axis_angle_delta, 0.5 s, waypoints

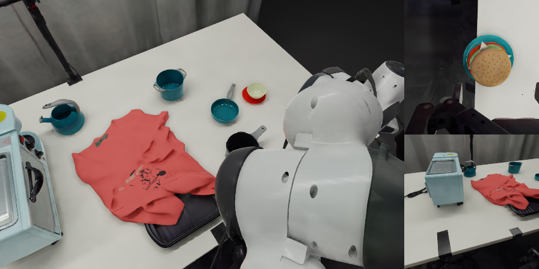R 217 -551 129, -4 8 -100, 99 -14 -5, 88. Camera 209 11 871, 38 -34 -86, -66 -75 0

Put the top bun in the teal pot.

position: 0.0 -0.1 -6.7; rotation: 0.82 0.58 -0.05 5.3; gripper: 8.8
